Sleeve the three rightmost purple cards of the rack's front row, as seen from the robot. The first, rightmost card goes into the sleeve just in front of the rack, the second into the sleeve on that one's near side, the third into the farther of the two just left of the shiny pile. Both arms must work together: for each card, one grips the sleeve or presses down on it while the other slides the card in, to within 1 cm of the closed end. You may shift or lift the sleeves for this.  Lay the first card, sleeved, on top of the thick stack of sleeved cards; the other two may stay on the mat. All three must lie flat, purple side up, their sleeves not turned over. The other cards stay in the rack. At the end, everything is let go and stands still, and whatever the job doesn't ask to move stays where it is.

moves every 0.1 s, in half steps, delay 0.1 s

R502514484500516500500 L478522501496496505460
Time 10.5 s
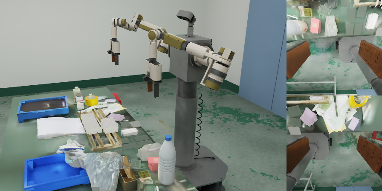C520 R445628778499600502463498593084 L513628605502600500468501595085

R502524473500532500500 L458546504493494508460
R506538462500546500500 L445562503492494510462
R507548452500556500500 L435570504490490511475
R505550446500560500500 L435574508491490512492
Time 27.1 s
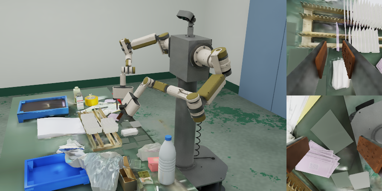C520 R460710749499600500598501519085 L462688648444583499466478591025

R481502523501432498500
R485502518501444498500
R489506513501460498500
R494510511501474498500
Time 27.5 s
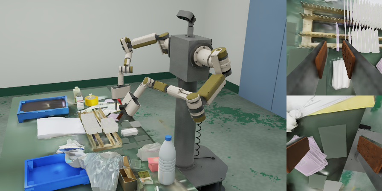C520 R457711752500600500580500560085 L462688648444583499466478591025

R498518506500486500500
R501524498
R503514499
R502504501
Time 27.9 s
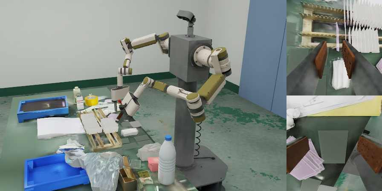C520 R456715754500600501577500564085 L462688648444583499466478591025

hold
hold
R499510497500500500486
R500520496500498500486
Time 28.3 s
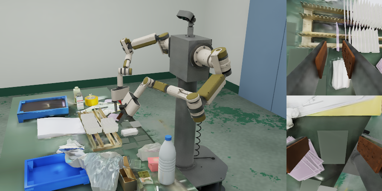C520 R456715753500600501577500564080 L462688648444583499466478591025

R501520498
R502518501
R500516500
R501514498
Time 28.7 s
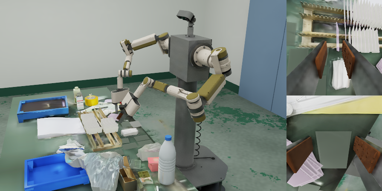C520 R456719753500600501576500565072 L462688648444583499466478591025

R503508499
hold
hold
hold
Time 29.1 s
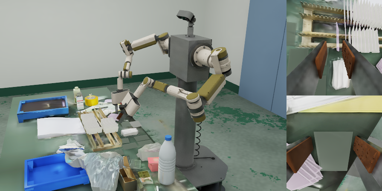C520 R456720753500600501576500565072 L462688648444583499466478591025

R500500500500500500481
R500500500500500500481
R500500500500500500492
R500500500500500500492
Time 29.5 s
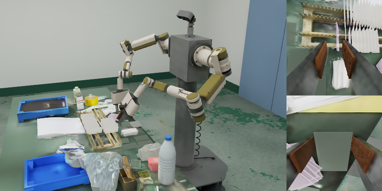C520 R456720753500600501576500565062 L462688648444583499466478591025

R500500500500500500492
R504488501499504497490 L488496526
R508476503500508496490 L477494551497500501500
R510460497501516492490 L468494586
R512450492500522487490 L460494609
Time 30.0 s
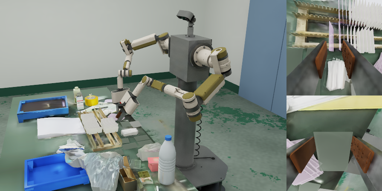C520 R458716752504600500580496559062 L458688658445583498465479591025

R503442480499534478490 L460494613
R493438472498546470490 L463494610
R478444466499554468490 L470496591
R469452463498558465490 L475496574
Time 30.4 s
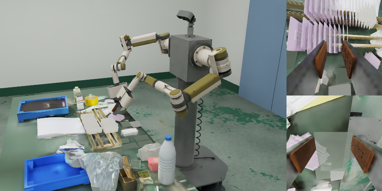C520 R458704748525597495593477529062 L449687680445583498465479591025

R463458461498556465490 L482510555
R461462462501558464490 L486526544
R460464459499558463490 L492532527
R455466460499556463490 L496532516
